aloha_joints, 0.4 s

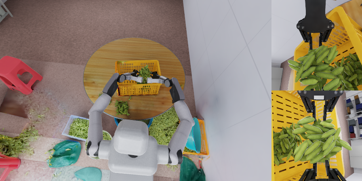R joints 68 30 -60 -55 -5 -6 39, 713 -103 235, 66 55 -51, 62 -2 78, 18. L joints -65 17 53 -52 16 -1 -42, 714 20 232, 64 -56 -52, -63 1 -78, 18. Camera -107 -1 1309, 51 2 -86, 9 -100 2
[-1.136, 0.289, 0.925, -0.906, 0.277, -0.025, -0.725, 0.26, 1.186, 0.520, -1.051, -0.954, -0.090, -0.107, 0.675, 0.25]

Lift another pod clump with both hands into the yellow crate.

[-1.154, 0.229, 0.932, -0.757, 0.285, -0.130, -0.669, 0.25, 1.198, 0.435, -1.069, -0.812, -0.109, -0.189, 0.642, 0.25]
